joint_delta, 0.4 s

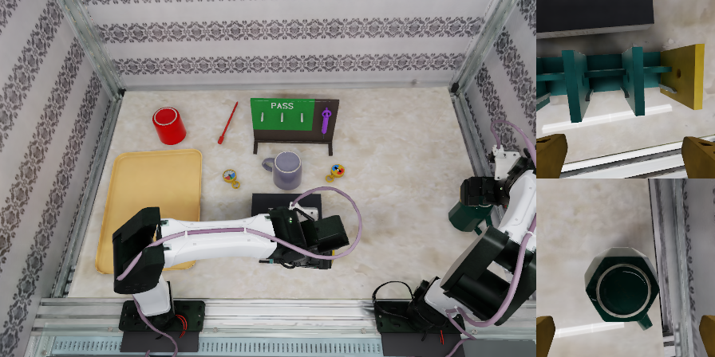R joints -39 76 63 -54 -8 -33, 244 -476 155, 36 -13 -92, -11 -99 10, 92. L joints -77 97 75 -54 -11 -68, 118 -36 114, 25 -17 -95, -13 -98 14, 73. Camera -185 17 963, 51 3 -86, 1 -100 -3

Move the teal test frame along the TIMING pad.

R500500500500500500501 L496497503482473486499
